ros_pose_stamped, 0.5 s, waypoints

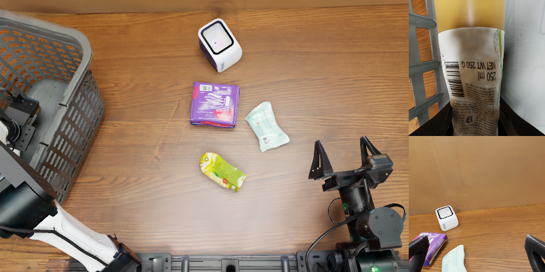R 242 -225 213, 99 12 3, 12 -98 -15, 101. L 338 564 49, 25 27 -93, -30 -89 -34, 38. Camera 19 47 907, 34 2 -94, -1 -100 -3
right_pose: {position: {x: 0.2416, y: -0.2255, z: 0.2131}, orientation: {x: -0.698, y: 0.011, z: -0.709, w: 0.099}}
right_gripper: {position: 0.1009}
left_pose: {position: {x: 0.3384, y: 0.5635, z: 0.0486}, orientation: {x: -0.967, y: 0.170, z: -0.101, w: 0.159}}
left_gripper: {position: 0.0380}

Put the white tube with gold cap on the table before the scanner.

right_pose: {position: {x: 0.2415, y: -0.2255, z: 0.2136}, orientation: {x: -0.697, y: 0.012, z: -0.710, w: 0.099}}
left_pose: {position: {x: 0.3407, y: 0.5659, z: 0.0508}, orientation: {x: -0.966, y: 0.175, z: -0.108, w: 0.158}}
left_gripper: {position: 0.0317}
